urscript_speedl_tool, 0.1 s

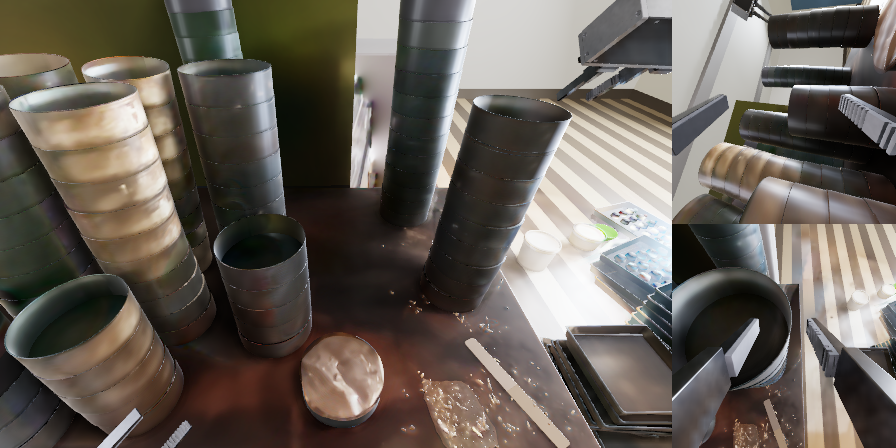R 379 151 514, -4 72 69, 100 3 3, 40. L -207 424 142, 59 -29 75, 18 96 23, 92. Base. Head -4 39. Camera 634, 0 63 78, 100 -1 0

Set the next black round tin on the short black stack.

speedl(in_tool([0.001, 0.051, 0.137, -0.03, -0.02, 0.05]), a=5) # right
rq_move(151) # right
speedl(in_tool([0.000, 0.000, 0.000, 0.00, 0.00, 0.00]), a=5) # left
rq_move(0) # left
set_base([0.000, 0.000, 0.00])
set_head([0.00, 0.00])
